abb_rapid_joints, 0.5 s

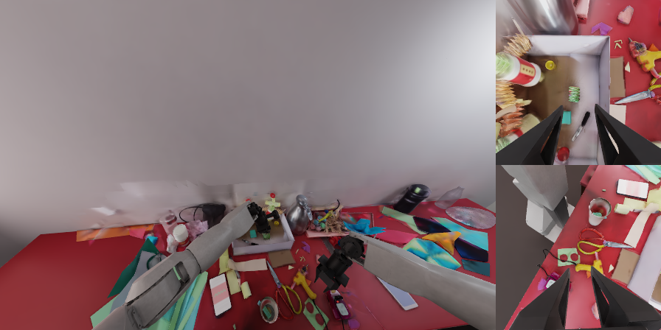R joints -26 -67 58 111 1 3 70, 350 -231 200, -29 41 -86, 82 57 0, 34. L joints 40 19 -58 -70 -6 36 54, 629 -55 144, 10 -45 -89, -99 -14 -3, 50. Torso joints -157. Base. Camera 153 62 894, 84 -1 -55, -1 -100 0
T_ROB_R: MoveAbsJ [-25.7,-67.3,58.2,110.9,1.1,3.3,70.0], vmax, fine, tool0;
T_ROB_R: g_MoveTo 34.3;
T_ROB_L: MoveAbsJ [39.6,18.7,-57.7,-69.7,-6.0,36.1,53.9], vmax, fine, tool0;
T_ROB_L: g_MoveTo 49.9;
Set_torso [-157.3];
Set_base [0.0,0.0,0.0];

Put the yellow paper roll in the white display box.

T_ROB_R: g_MoveTo 33.8;
T_ROB_L: MoveAbsJ [24.2,28.9,-49.3,-87.7,-1.1,36.1,46.6], vmax, fine, tool0;
T_ROB_L: g_MoveTo 68.3;
